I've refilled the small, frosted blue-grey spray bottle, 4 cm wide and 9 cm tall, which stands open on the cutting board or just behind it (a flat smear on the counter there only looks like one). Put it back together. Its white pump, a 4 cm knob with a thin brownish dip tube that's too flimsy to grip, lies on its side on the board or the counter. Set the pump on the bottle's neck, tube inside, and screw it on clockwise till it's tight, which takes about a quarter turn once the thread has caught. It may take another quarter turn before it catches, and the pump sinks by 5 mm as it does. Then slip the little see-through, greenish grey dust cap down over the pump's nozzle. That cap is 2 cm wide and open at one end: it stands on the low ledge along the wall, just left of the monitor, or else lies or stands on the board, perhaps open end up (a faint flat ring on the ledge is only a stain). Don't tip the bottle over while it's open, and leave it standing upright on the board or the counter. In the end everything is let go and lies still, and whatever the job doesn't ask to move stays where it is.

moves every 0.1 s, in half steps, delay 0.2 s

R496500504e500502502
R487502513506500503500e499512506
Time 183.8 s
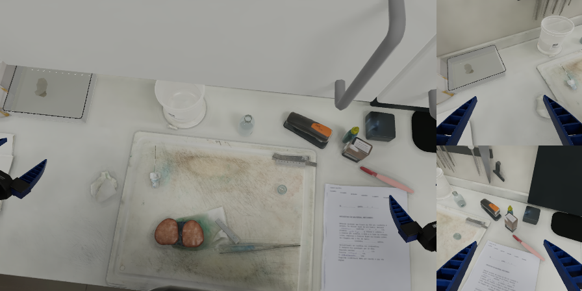C572 R601687286476557579596502528103e601634167 L395691306536560572590500455102e396672201

R473504529513498509500e499524512
R460510542515498513500e498534520
R451512555519498514500e499544528
R438514562522498516500e495552535
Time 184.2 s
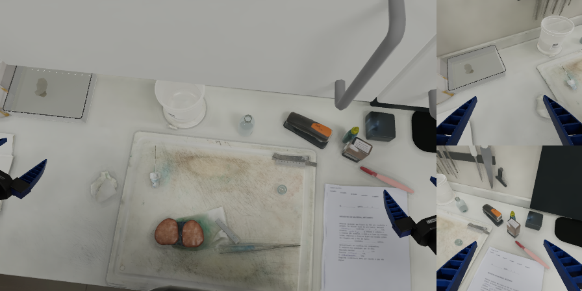C572 R598687290474551582596503528103e601638169 L395691306536560572590500455102e396672201

R428518569522498516500e492556543
R417520574522498516500e491558551
R409524575520500516500e487558557
R398530572517500514500e486558564
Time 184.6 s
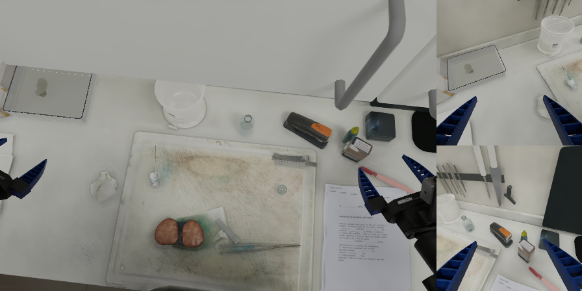C572 R588689301469537588595507530103e600646175 L395691306536560572590500455102e396672201

R388534569513498511500e483554570
R382540564507496507500e481548574
R375540556504494504500e479542576
R372542544502494498500e477536577
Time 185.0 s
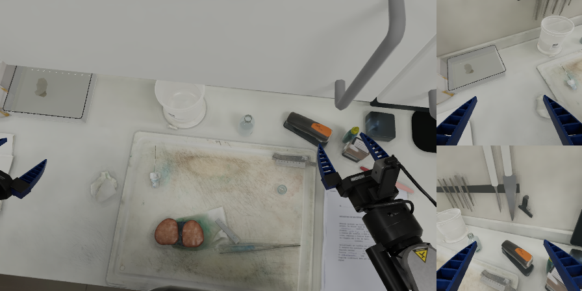C572 R566696318467521592594512531103e597659189 L395691306536560572590500455102e396672201

R375544534499492494500e477528575
R382546523497490490500e476524569
R395542514497490488500e476518563
R406536507497490488500e479512554
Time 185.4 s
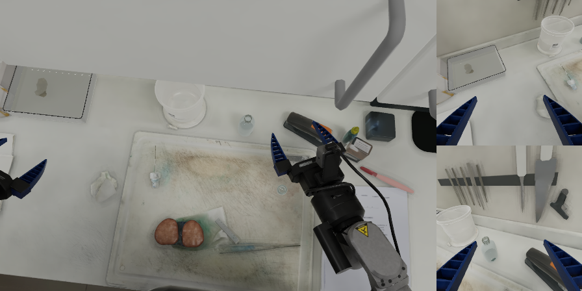C572 R542705326465522591593509534103e593665203 L395691306536560572590500455102e396672201

R426532503497490488500e482508546
R446524499499492490500e487504533
R468514499499496494500e492502521
R486506499e497502508
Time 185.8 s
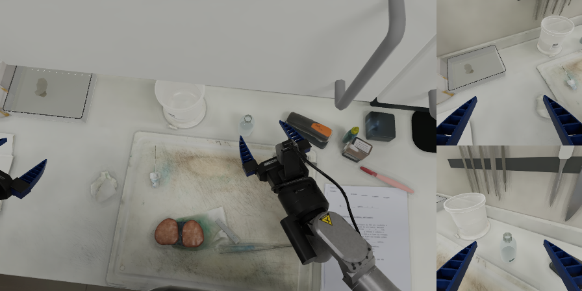C572 R525712328461527588592502540103e589668213 L395691306536560572590500455102e396672201

hold
hold
hold
hold
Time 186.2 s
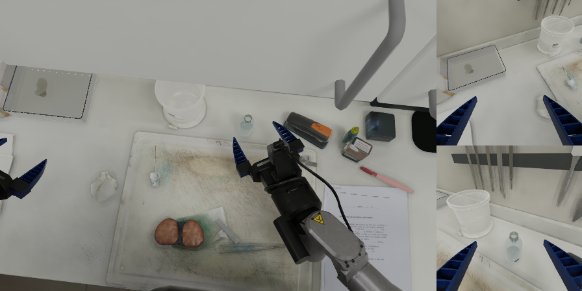C572 R522714328460528588591500541103e588668215 L395691306536560572590500456102e396672201

L502500502e500500500
L511498507504502500500e502500500
L521494514508506499500e502502500
L534492519512508499500e504502498
L545490526516510496500e506504497
L555488527518512496500e506504497
L561486530522510494500e508504497
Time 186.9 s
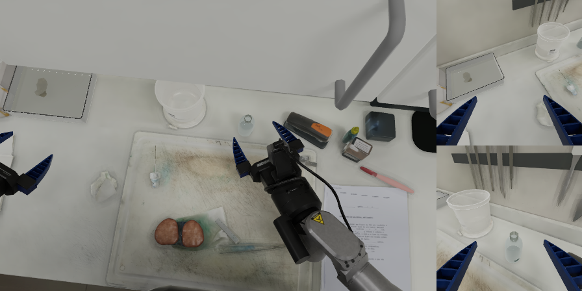C572 R522714328460528588591500541103e588668215 L399689310539554575588503452102e397673201

L569482532524510494500e510506495
L575480529523510492500e510506495
L577474529527510489500e510506495
L577474527527508487500e512506495
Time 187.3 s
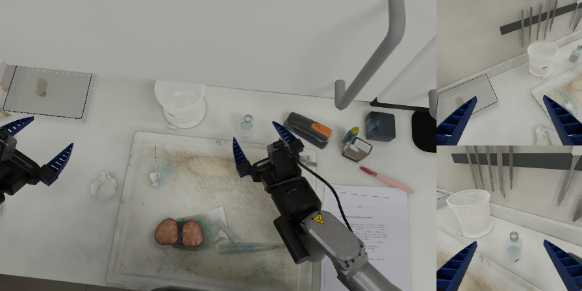C572 R522714328460528588591500541103e588668215 L412685317546540579584509447102e398673200

L575474525527502485500e511506493
L572474521525498486500e513506491
L568476516523496484500e515508493
L560478514520494482500e515508493
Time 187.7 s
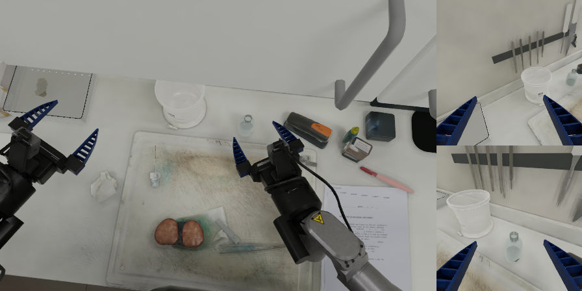C572 R522714328460528588591500541103e588668215 L425679322551520583583513446102e400674199

L551486511516490482500e515506491
L545494508512484483500e515506489
L538506502508482483500e517506488
L532518499502480484500e517506488
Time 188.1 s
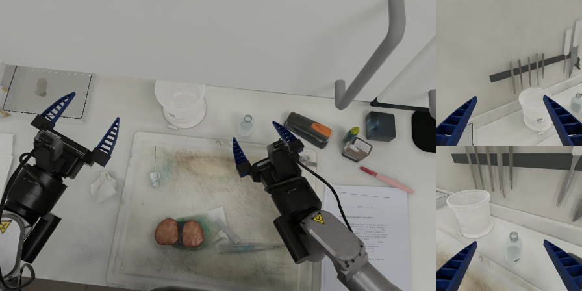C572 R522714328460528588591500541103e588668215 L437674326546499589589511455102e403676198

L526530496494478484500e515504489
L525542490491478487500e515504489
L525554484487478491500e521506486
L522566478481478490500e521506486
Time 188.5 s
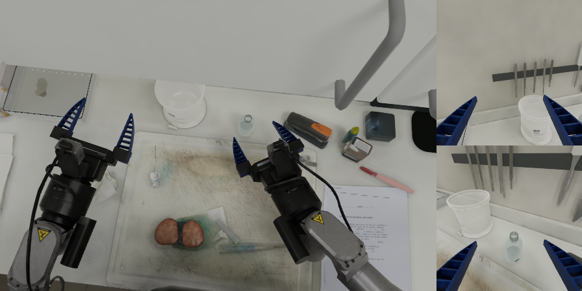C572 R522714328460528588591500541103e588668215 L442678326530495595595501470102e406677195

L523574472475480494500e517504486
L525580463472482497500e515502487
L528582455472484497500e515502487
L529582449470488501500e513502487
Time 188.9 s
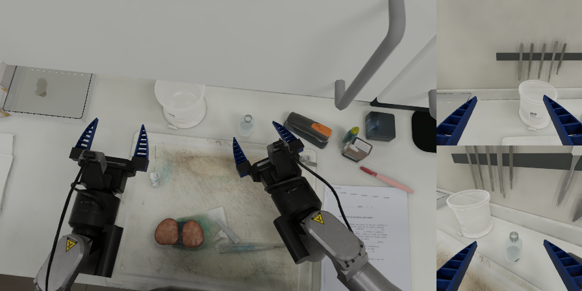C572 R522714328460528588591500541103e588668215 L446692322514508599599495487102e409678193

L531582443468490503500e513500489
L530576441468492503500e511500489
L532572439470496503500e511500491
L530562439472498505500e509500491
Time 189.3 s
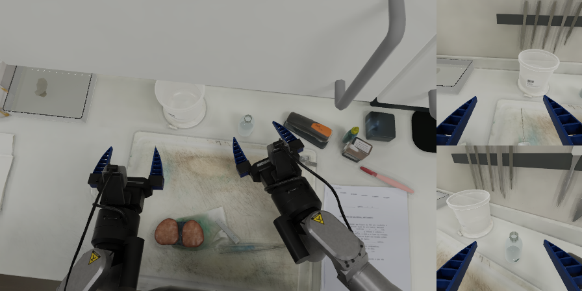C572 R522714328460528588591500541103e588668215 L451709311504530595600495498102e412678191

L527556441474498504500e509500491
L523544450478500504500e507500493
L518534458482500504500e506500495
L515524470488500501500e506500495
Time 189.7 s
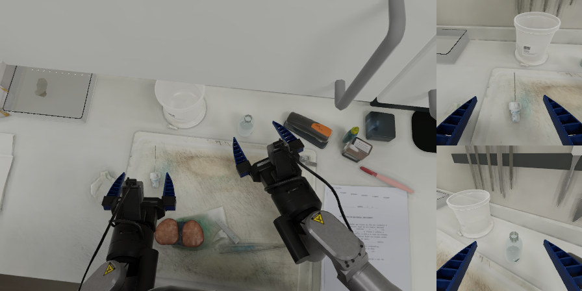C572 R522714328460528588591500541103e588668215 L456722299500548588600498500102e414678189

L510514483492500501500e504500498
L503506492e502500498
hold
hold
